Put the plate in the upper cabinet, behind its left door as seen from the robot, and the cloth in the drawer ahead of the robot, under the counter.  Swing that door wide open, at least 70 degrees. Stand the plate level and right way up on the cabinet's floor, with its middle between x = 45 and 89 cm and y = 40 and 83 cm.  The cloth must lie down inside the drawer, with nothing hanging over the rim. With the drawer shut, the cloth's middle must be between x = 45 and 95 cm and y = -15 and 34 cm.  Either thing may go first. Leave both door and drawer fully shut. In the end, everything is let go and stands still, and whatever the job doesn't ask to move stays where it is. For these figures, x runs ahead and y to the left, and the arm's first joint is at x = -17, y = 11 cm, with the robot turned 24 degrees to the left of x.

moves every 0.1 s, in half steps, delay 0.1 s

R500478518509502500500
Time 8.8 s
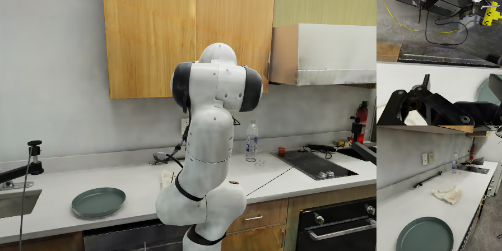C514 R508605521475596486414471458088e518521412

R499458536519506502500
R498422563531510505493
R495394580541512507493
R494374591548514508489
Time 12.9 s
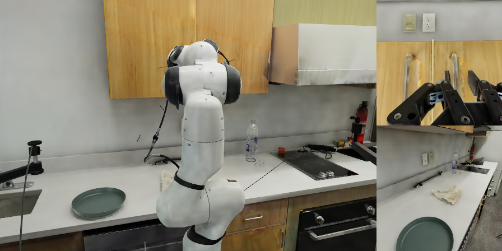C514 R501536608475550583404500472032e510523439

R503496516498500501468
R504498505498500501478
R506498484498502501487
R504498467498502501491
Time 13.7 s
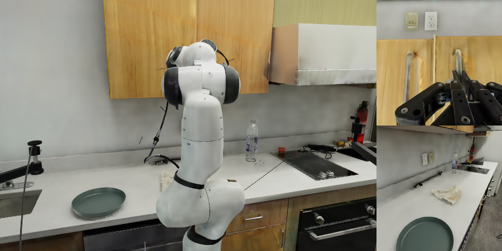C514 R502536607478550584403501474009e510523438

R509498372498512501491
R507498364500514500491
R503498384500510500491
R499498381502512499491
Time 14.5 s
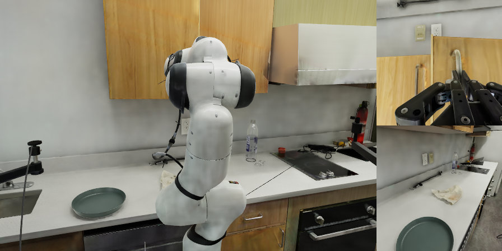C514 R503536583486551585401499484009e515521413

R482498387504514498491
R479498380504516498491
R480498397504514498491
R476498392503512496491
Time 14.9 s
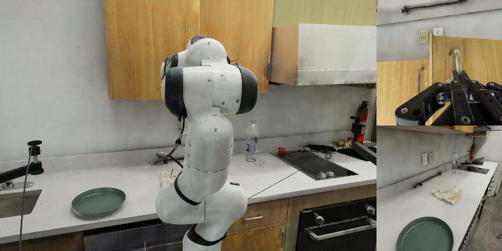C514 R502536571490551585401498489009e513522401

R470498388503514496491
R466498381503516496491
R470498399502514495491
R463498398502514495491
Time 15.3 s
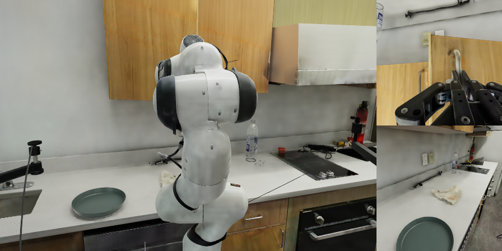C514 R499536559494551586400498494009e510526390

R459498398502514495491
R453498391503516496491
R460498410503514496491
R455498409505514496491
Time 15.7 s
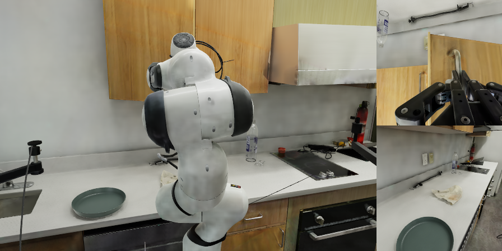C514 R494536547498552586400498498009e505531379

R451498410505516496491
R447498406505518496491
R455498422504516494491
R450498422506516495491
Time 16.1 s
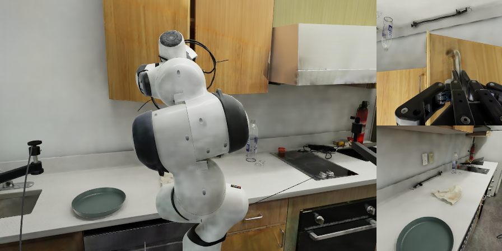C514 R488536536501552585400498503009e502538369

R446498424506518495491
R442498419506518495491
R452498436506516495491
R449498438506516495491
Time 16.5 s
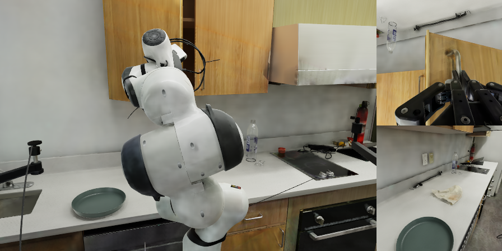C514 R480536525506552585400498508009e498546362

R447498439506518495491
R441498435505520496491
R451500448505518496491
R448500449505520496491
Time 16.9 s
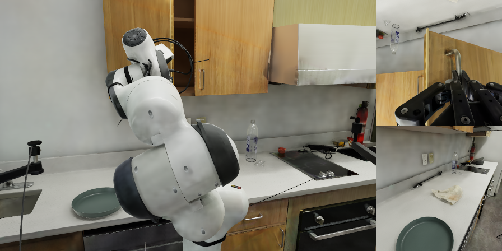C514 R471536516510552585401499512009e496552356

R446500450504520498491
R438500447504522498491
R452500459504520498491
R448500460504520498491
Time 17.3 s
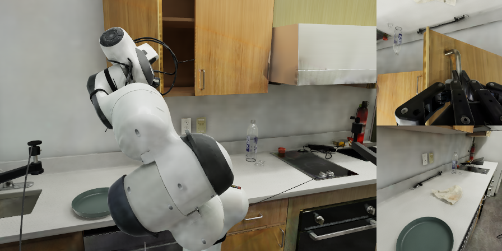C514 R462536508514551585401499516009e494557353

R446500461504522498491
R438500458501524497491
R453500467503522496491
R448500469503522496491
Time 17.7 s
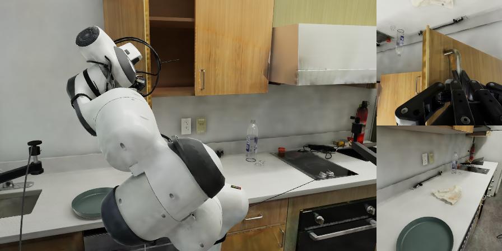C514 R451535501518551584402499521009e490559353

R445500468504524498491
R437502465504524498491
R450502473504522498491
R453502476502522499491
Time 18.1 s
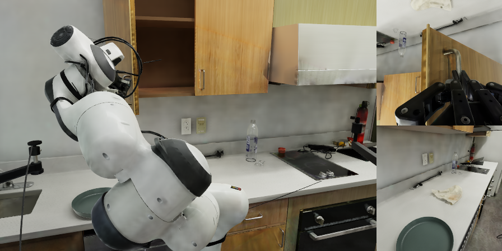C514 R441535496522551583403500525009e485561354

R462502480502522499491
R466502483502522499491
R468502484501520497491
R474502486501518497491
